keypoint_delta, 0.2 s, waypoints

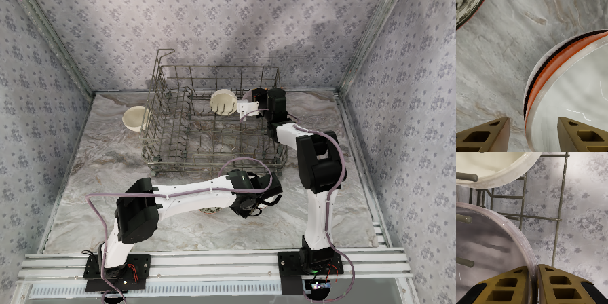R 97 748 709, -35 26 90, -11 -97 23, 7. L 64 828 295, 13 97 23, 67 -25 70, 34. Camera 902, -1 86 51, 100 1 0

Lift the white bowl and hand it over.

R500500500499493502501507498 L500500500477509476523491524
